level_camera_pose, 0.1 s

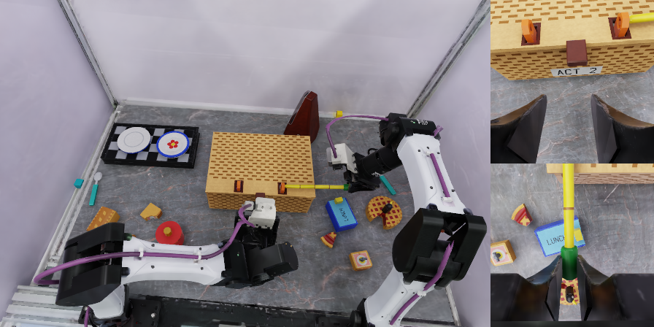R 297 712 403, -49 87 6, 5 -4 100, 18. L 37 735 313, 8 33 94, 100 4 -9, 51. Camera 884, 1 83 55, 100 -2 0
R574678351451587506505496600018 L509684328508533594600504491051

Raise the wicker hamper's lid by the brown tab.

R577681350450587502504500600000 L512681330505527596600499495050
